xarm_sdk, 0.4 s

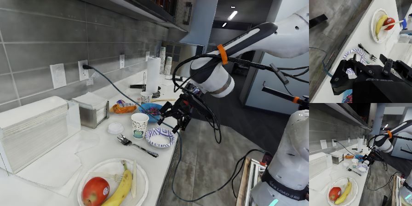R 448 142 122, 24 49 -84, 51 67 54, 88. Camera 194 641 484, 51 -76 -40, -80 -59 11
arm.set_servo_cartesian([448.1, 142.5, 121.6, 147.3, -5.2, 145.8])
arm.set_gripper_position(845)

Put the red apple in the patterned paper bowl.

arm.set_servo_cartesian([450.0, 211.1, 140.0, 151.4, -2.8, 153.4])
arm.set_gripper_position(850)
